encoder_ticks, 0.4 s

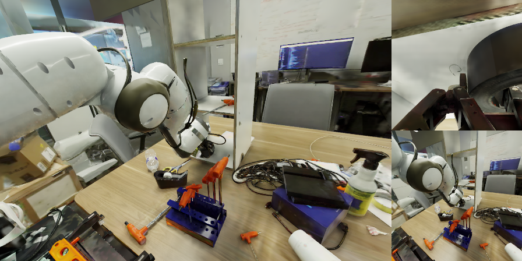R joints -6 75 15 -65 -79 162 78, 825 79 50, 56 -12 -82, 21 98 0, 31. Camera 134 -344 553, 73 54 -42, 56 -82 -8
1976,2898,2217,1306,1145,3896,2936,31

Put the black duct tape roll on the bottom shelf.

1978,2894,2215,1301,1143,3894,2945,45
